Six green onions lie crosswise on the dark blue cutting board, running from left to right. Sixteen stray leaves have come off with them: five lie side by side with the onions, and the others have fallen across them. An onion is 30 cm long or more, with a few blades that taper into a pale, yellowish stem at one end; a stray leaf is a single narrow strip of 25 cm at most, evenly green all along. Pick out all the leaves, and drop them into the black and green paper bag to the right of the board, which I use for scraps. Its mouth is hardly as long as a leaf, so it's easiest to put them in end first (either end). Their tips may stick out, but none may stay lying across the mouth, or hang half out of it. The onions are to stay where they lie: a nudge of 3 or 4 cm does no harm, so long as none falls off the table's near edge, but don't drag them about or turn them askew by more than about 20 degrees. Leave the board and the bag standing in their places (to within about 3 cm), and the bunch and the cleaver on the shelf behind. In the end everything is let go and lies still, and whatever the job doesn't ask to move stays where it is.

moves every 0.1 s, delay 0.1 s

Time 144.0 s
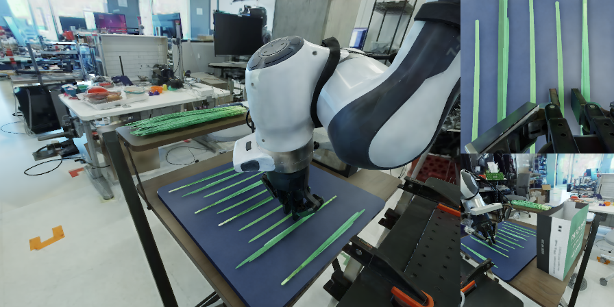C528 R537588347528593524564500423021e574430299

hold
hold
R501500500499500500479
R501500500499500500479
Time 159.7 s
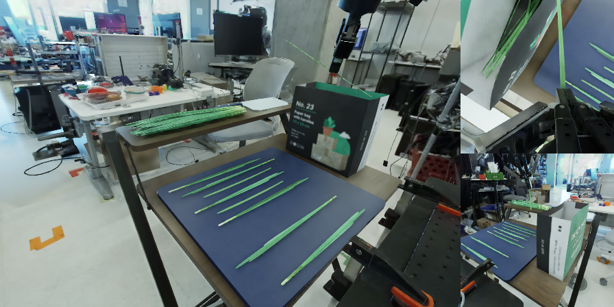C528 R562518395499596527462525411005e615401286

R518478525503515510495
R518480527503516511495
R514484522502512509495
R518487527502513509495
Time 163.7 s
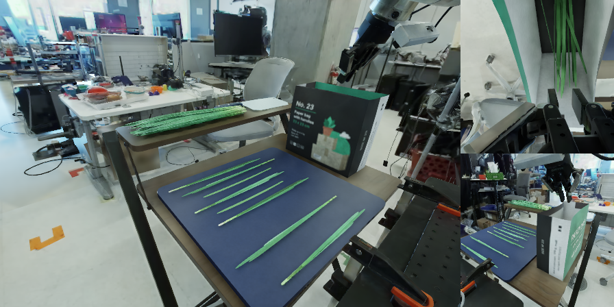C528 R581528422486590541416511447023e612408302

R476492473497487492500
R472498465496485490500
R471503460495483489500
R473509457494482487500
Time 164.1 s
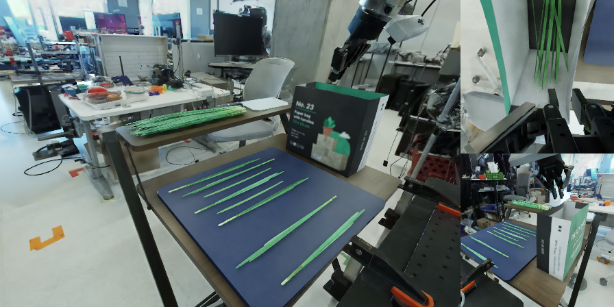C528 R572527417487591539425516436023e610408300

R474513457494481486500
R476515459494480485500
R478517460495479485500
R479519462495478484500
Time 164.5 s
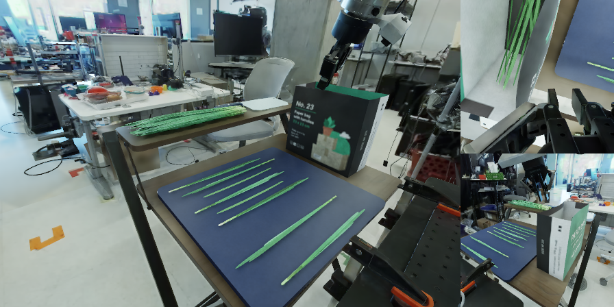C528 R561531406490594532443521421023e608407297

R479521464495477484500
R478524466495476483500
R477525468495476483500
R477526471495476483500
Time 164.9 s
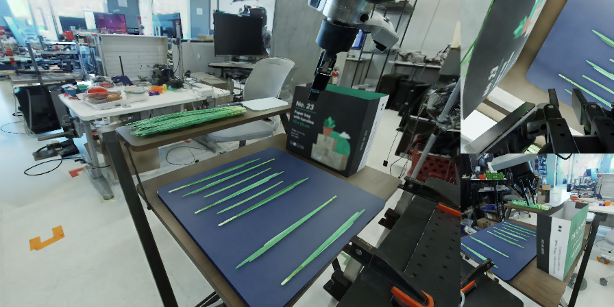C528 R552537395496596526466524409023e604408296

R477526474495476483500
R477526477496476483500
R477526478496476482500
R477528478497476482500
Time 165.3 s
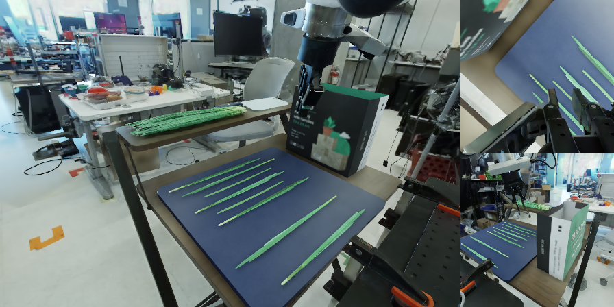C528 R544544386503598521493522403023e599411297

R476528479497476482500
R476529480497476482500
R477530481497476483500
R478531482498477483500
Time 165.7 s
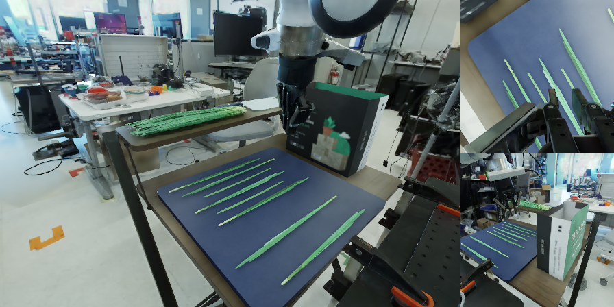C528 R535553377512598519520516403023e591415298

R478532483498477483500
R479533484498478484500
R479534485499479484500
R480535487499481485500
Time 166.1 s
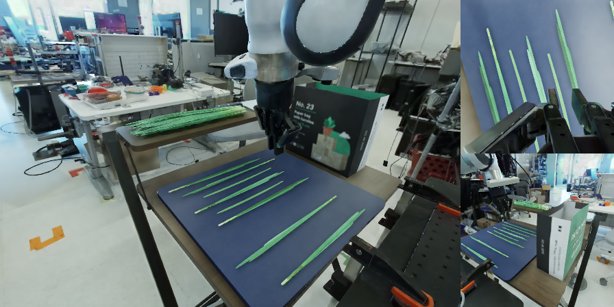C528 R527563368520596518546507412023e583423300

R481537489500481486500
R485538493501486488500
R490537498502491491500
R496527503503495493500
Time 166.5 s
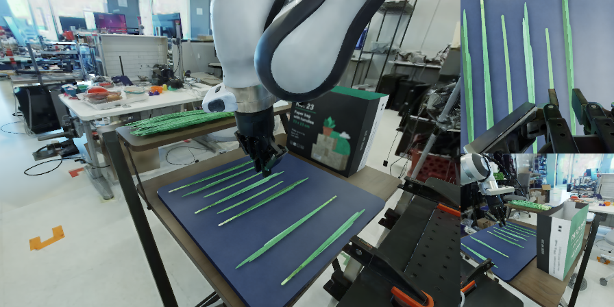C528 R521573362525595519559501419023e576429300

R500523507503497495500
R501518510503498496500
R502516510504499497500
R502515510504499497500
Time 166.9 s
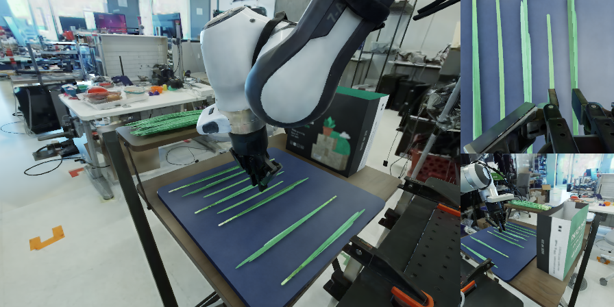C528 R520582361527594519561498421023e572436302

R502514509504499497500
R501512509504499498500
R501509509504500498500
R501508509504500499500
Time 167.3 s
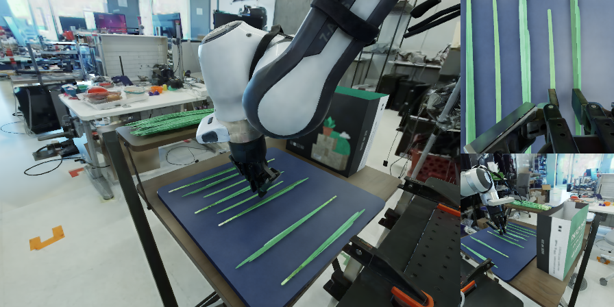C528 R520585361528594519561497421023e571439303

R501507509504500499500
R501507509504500499500
R501506509505500499500
R501505509505500499500
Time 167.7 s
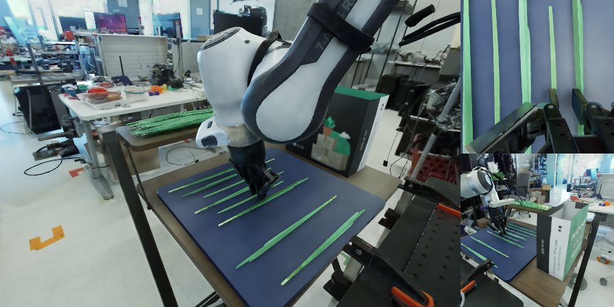C528 R520587361529594519561497421023e570440303

R502504509505500499500
R502503509505500499500
R502503509505500499500
R502503509505500499500
R502503509505500499500
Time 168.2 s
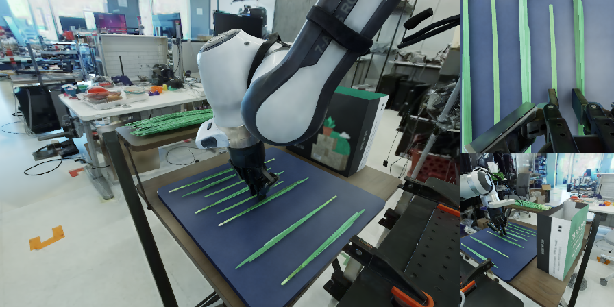C528 R520587361529594519562497421023e570440303

R502504509504500499500
R502504508503500499500
R502503508
R502503508
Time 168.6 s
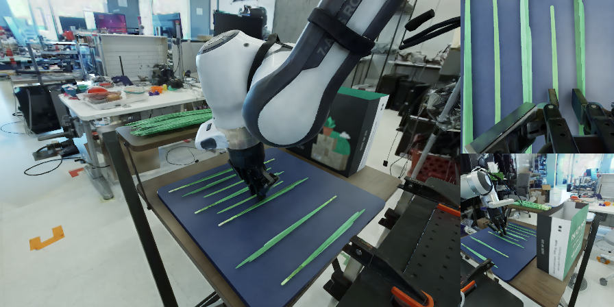C528 R520587361529594520562498421023e570441303

R502503508
R502503508
R502503508
R502503508
R502503508
R501496504501500500500
R501488499500500500500
R499490501
R498492503502501500500
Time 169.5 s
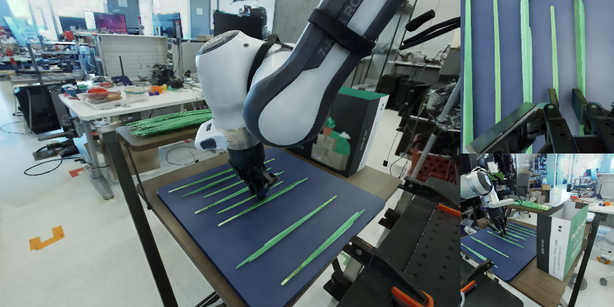C528 R520587362529593521562498421023e570441303

R497494504
R499495503
R499496501
R500496499
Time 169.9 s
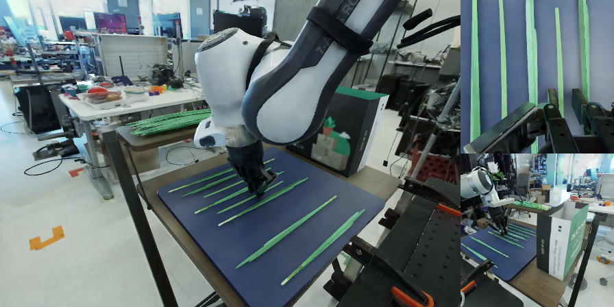C528 R519587363528593521561499421023e570441303

R500496499
R500496499
R500496499
R500496498
R501496498
R502497499
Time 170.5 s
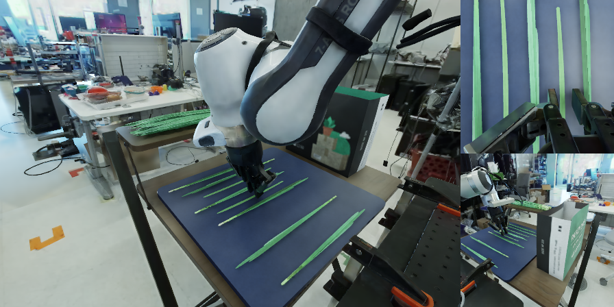C528 R519587363528593522561500421023e570441303

R503497499
R503497500
R503497499
R502497499
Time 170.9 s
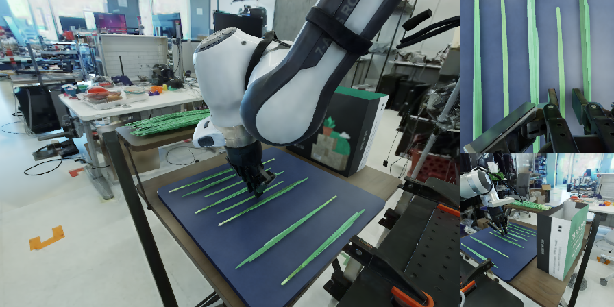C528 R519586363529593522561500421023e569441303

R502497499
R501497499
R500498499
R500498499
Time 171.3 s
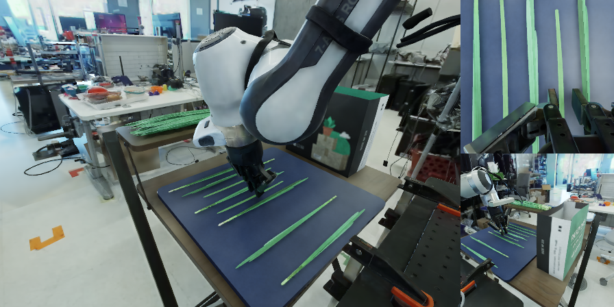C528 R519586363529593522561500421023e569440302

hold
hold
R501501498
R501501498
R501501498
R501501498
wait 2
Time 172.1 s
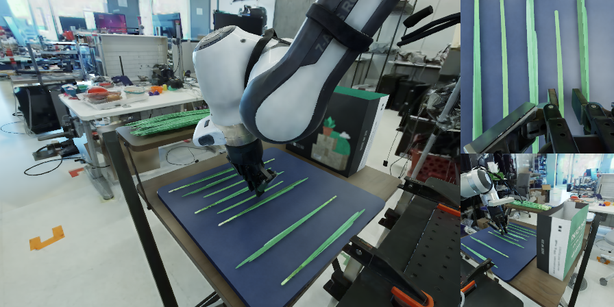C528 R519586363529593522561499421023e570440302

R500502499
R499504499
R499505500
R499507500
R498507501
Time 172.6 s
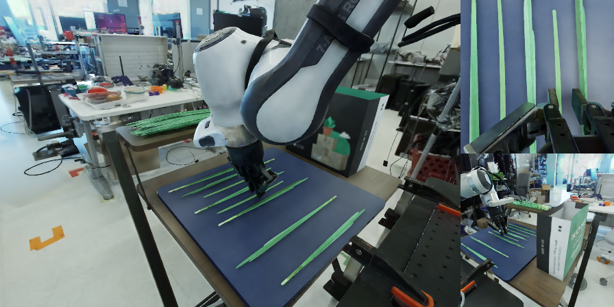C528 R520586362530593522561499421023e569440302

R498508501
R497508501
R497509502
R497509502
R497509502
R497509502
R497508502
R496508502
R495506503
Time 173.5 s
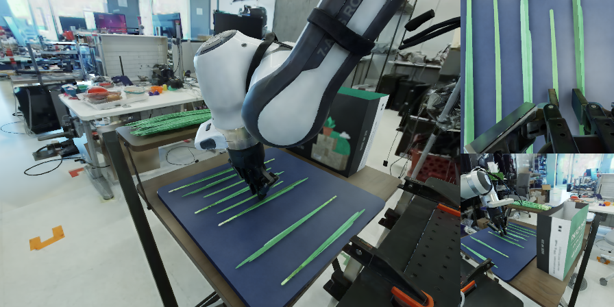C528 R521587362530593522561498421023e569441302

R495504504
R495504504
R495504504
R495504504
R495504503
R495504503
R495504504
R495504503
R495504503
R496495505
R498487506
R506480512501499501500
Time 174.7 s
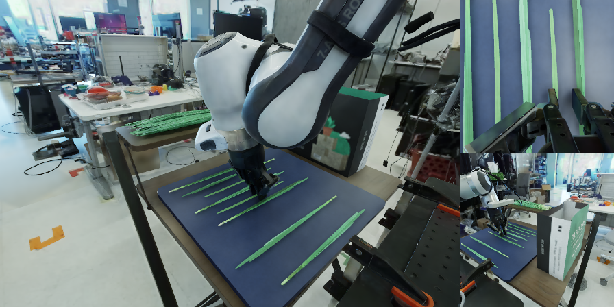C528 R520587362530593522561499421023e570441303

R514474518
R524478520500498500500
R529482519
R527487511499497499500
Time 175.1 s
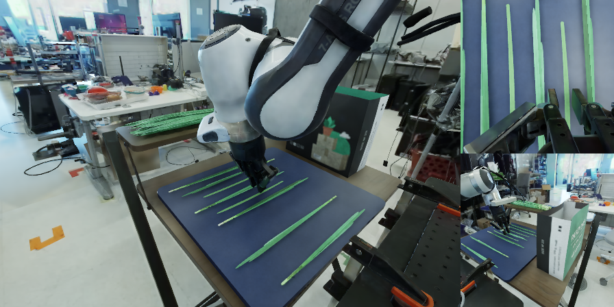C528 R522585369529593524561501421023e571440304

R522492503498497499500
R516495496498497499500
R511497494498497499500
R510499494498497499500
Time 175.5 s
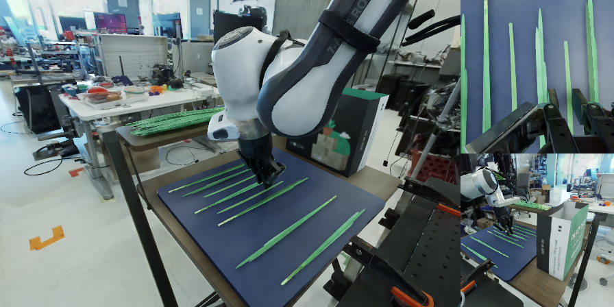C528 R525585371528593524561501421023e572440306

R509501495498498499500
R509501496
R509502497
R508502498
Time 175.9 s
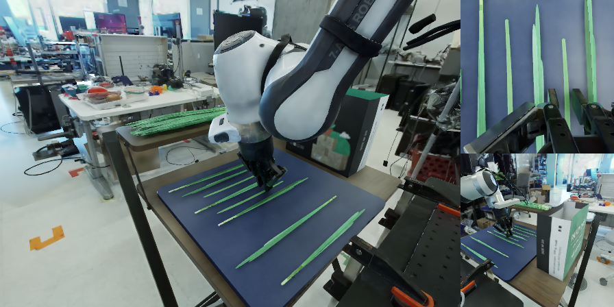C528 R526587370528593523562501421023e572440306

R508501498
R507500499
R507499500
R507500500
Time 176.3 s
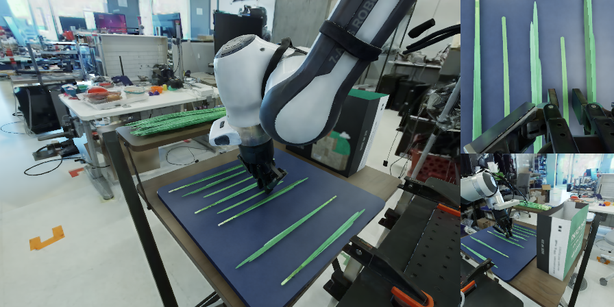C528 R526588369528593523562501422023e572441306

R507500500
R507500500
R507500500
R507500500
R507500500
R507500500
R507500500
R506500499
R505500498
R505500498
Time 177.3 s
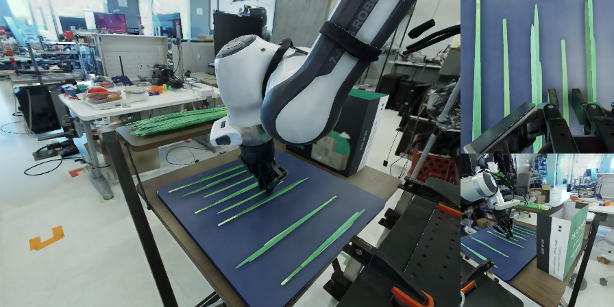C528 R526588370528593523563500422023e572441306

R504500498
R504500497
R504500497
R504500497
R504500497
R504500497
R504500497
R504500497
R504500497500500499477
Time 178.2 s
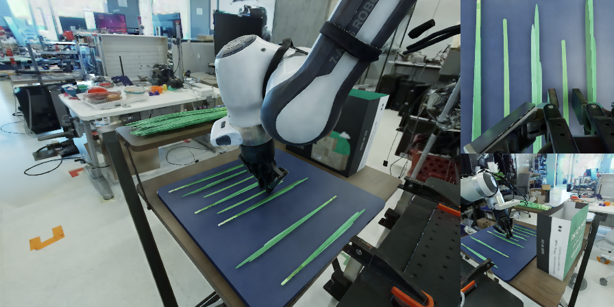C528 R526588370528593523563500422023e572441306

R504500497500500499477
R504500498500500500481
R502498498500500500491
R501492498
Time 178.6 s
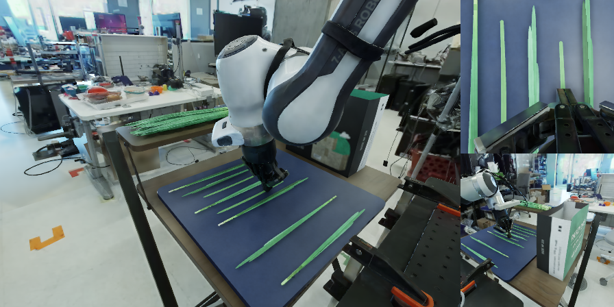C528 R527588369529593523563500422004e572440306

R501488499
R504474501500501501500
R507460503500502501496
R512441507502509505496
R517427511503516509496
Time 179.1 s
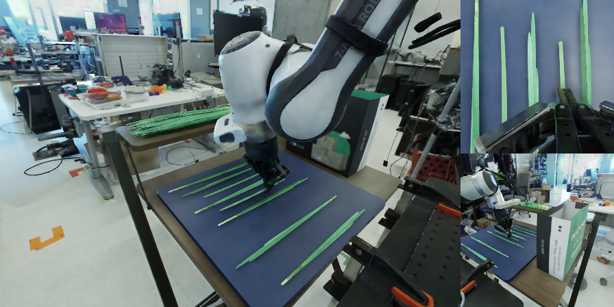C528 R529584371528593523562501421004e575436306

R522423511503522512496
R525424510503525514496
R526431508503526515496
R526437506504527515496
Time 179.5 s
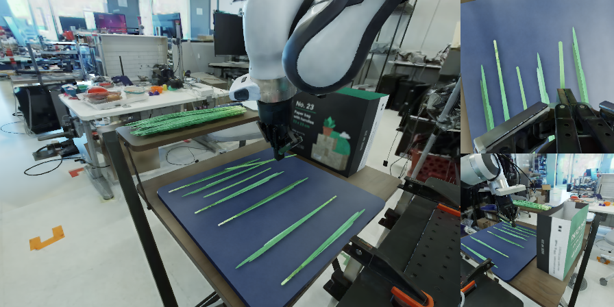C528 R534567378523595522547509412004e583426304

R525443505504527515496
R524446505504527515496
R523448506503527516496
R524449508503527516496
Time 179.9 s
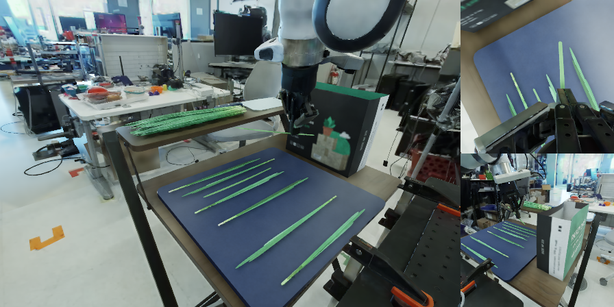C528 R544552384514597522519519404004e594415300

R524451509504526516496
R525452510504526516496
R525454510504526516496
R525455511503527516496
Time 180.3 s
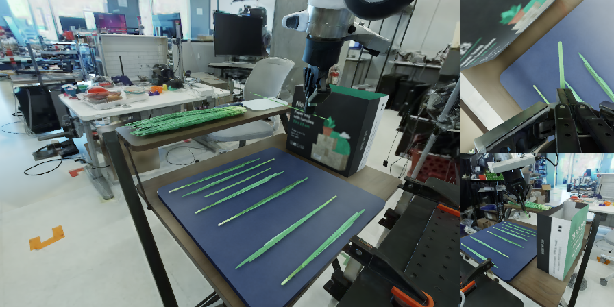C528 R551542390507597524495524403004e602410297

R526457512503527516496
R527459514503526515496
R528462515504526515496
R528465516504525515496
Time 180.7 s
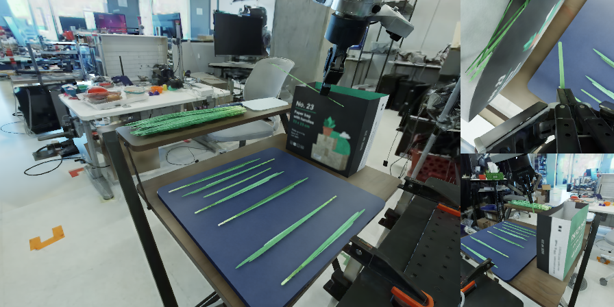C528 R561532397500596527468525409004e609405294

R519473509502519512496
R519477510502518512496
R521479513502519513496
R526484518503521514496
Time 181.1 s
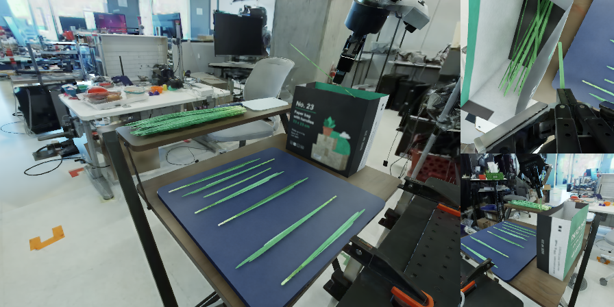C528 R570526403495595531448524418004e614403292

R530489521503522513496
R529500520503521513496
R523507517502519512496
R513510513501514509496
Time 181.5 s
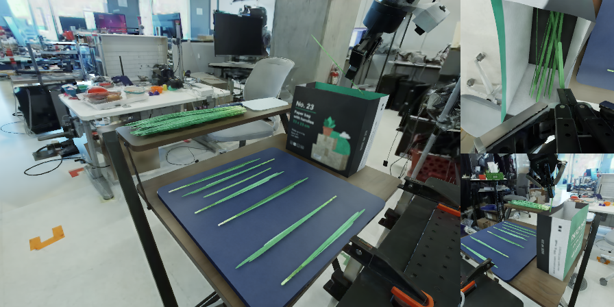C528 R581524410491593536430520431004e616403293

R506514511501511508496
R499514509501508507496
R497513508501507506496
R496510506501505505496
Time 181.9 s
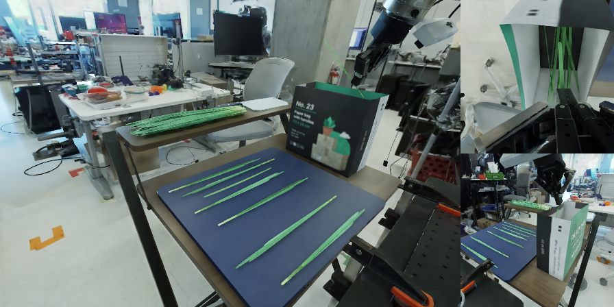C528 R586529413489592539421516441004e616405297

R495508505501504504496
R493506504501503504496
R493505504500502504496
R493505503500502504496
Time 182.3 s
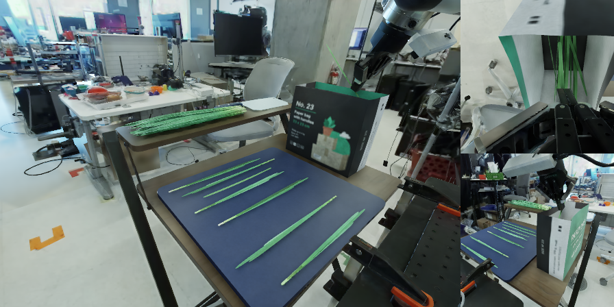C528 R588533414489591540418515445004e615407300

R492502503500502503496
R492502504500501503496
R491501503500501503496
R491500503500501503496
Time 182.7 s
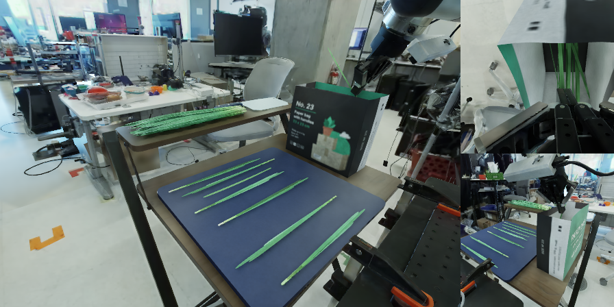C528 R589535414489591541416514447004e615408302

R491498503
R490497503
R489496503
R489496503
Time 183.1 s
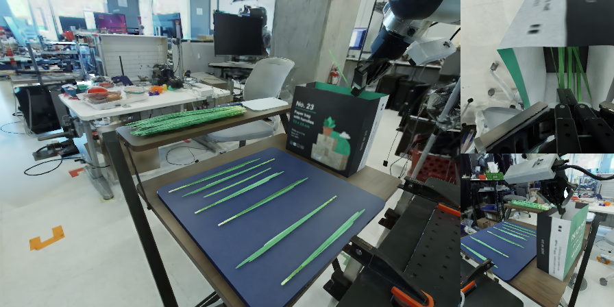C528 R589536414489591541416513448004e615408302

R490496503
R494496503
R497497503
hold
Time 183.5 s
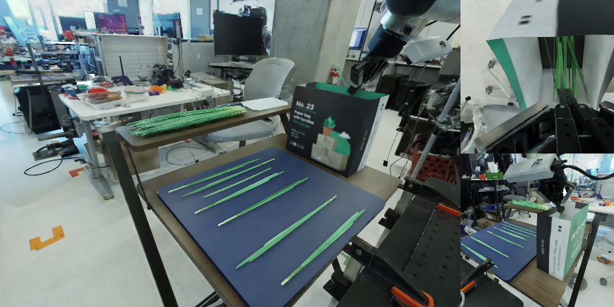C528 R586535415487590541416512448004e615408302

hold
R500502499
R500502498
R500502498
R500501498
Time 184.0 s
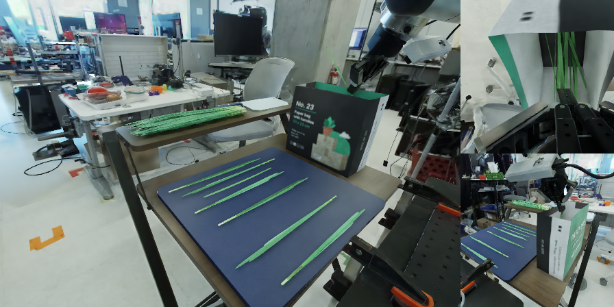C528 R587535416487590542415512448004e615408302

hold
hold
hold
hold
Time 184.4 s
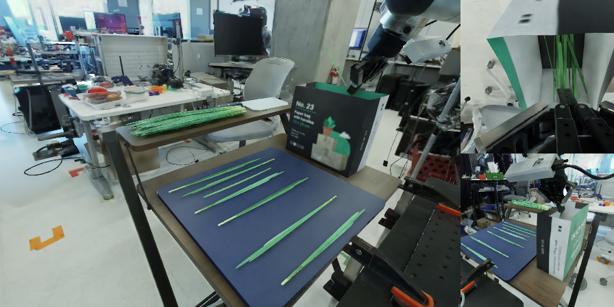C528 R586535415487590541416512448004e615408302

R500499500500500500519
R500498500500500500519
R495490497500497499517
R490482495499494497508
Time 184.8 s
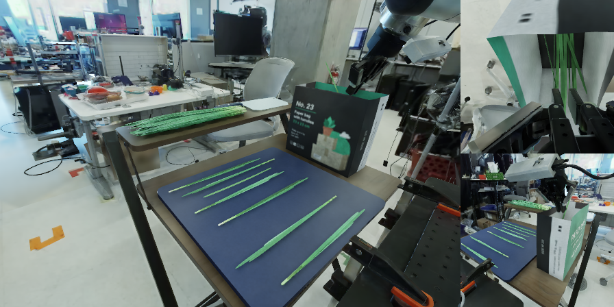C528 R586535415487590541416511448019e614408302

R479477489499490494500
R472473484498486492500
R465476478498485491500
R462481475497484490500
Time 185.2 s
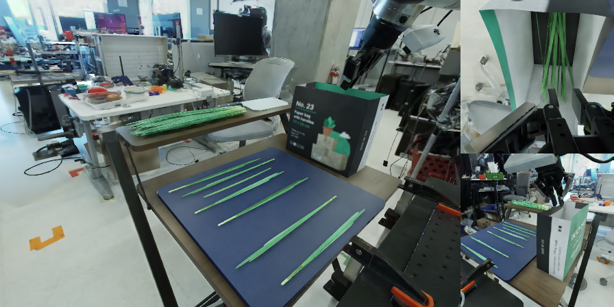C528 R580530414487592538423515438023e614407299

R462489475497484489500
R463495476497483488500
R464501477497482488500
R464504479497482487500
